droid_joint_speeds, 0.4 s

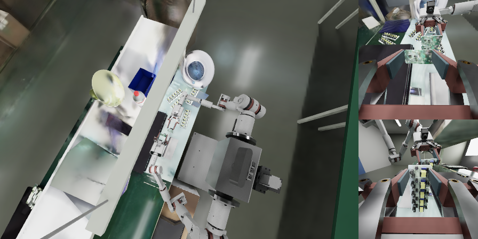R joints 114 -72 -98 -63 110 92 -93, 438 -143 177, 0 100 1, 100 0 0, 41. L joints -109 -91 133 -110 -43 75 35, 470 -60 196, 10 -82 -57, -99 -6 -9, 53. Camera 292 60 1418, 8 -23 -97, -93 -36 0

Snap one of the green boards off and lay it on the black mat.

[0.00, 0.00, 0.00, 0.00, 0.00, 0.00, 0.00, 1.00, -0.32, 0.15, 0.43, -0.01, 0.73, 0.58, -0.31, 0.85]
